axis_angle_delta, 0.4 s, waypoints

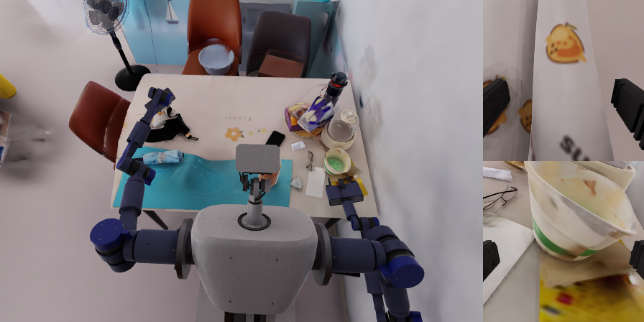R 436 -432 80, 92 0 -39, 11 -96 27, 82. L 806 490 141, 47 11 -88, 63 -74 24, 64. Camera -138 28 1286, 48 2 -88, 4 -100 0

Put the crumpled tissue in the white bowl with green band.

left position: -2.0 -0.8 3.7; rotation: -0.88 -0.01 -0.48 0.3; gripper: 6.4
